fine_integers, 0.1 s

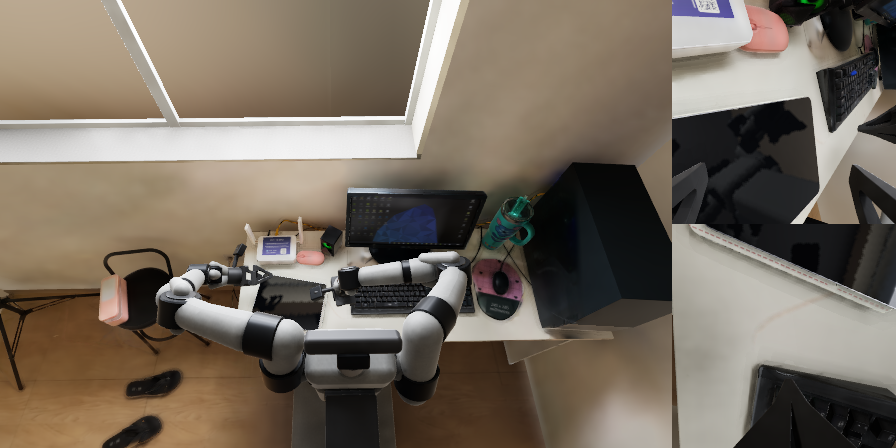R 255 9 92, -7 5 -100, 98 17 -6, 0. L 337 282 118, 20 -83 -53, -27 -57 78, 88. Camera -145 36 1300, 51 -1 -86, -1 -100 0
25494,912,9237,-19626,-23361,73,0,33700,28153,11771,21450,-1828,3720,8799

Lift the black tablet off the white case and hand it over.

25537,2506,8204,-19744,-23314,46,0,32276,30131,10957,20589,-1304,2645,8884
